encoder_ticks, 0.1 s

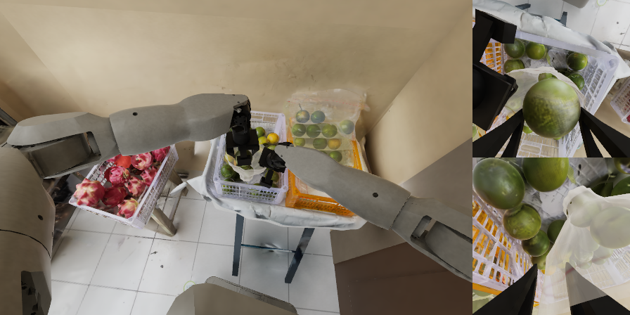R joints -55 -20 90 76 58 14 51, 612 81 145, 36 19 -91, 1 98 21, 35. L joints 56 48 -77 -95 -26 -23 74, 558 177 248, -1 -9 -100, -36 93 -8, 64. Torso joints -207. Base. Head 17 57. Camera 137 77 888, 52 16 -84, 29 -96 0
1418,1817,3068,2918,2707,2208,2625,35,2688,2596,1168,972,1756,1787,2894,64,-207,0,0,2048,2246,2698

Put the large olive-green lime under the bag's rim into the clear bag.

1420,1817,3071,2918,2706,2208,2625,40,2688,2596,1175,979,1765,1799,2893,23,-207,0,0,2048,2246,2698
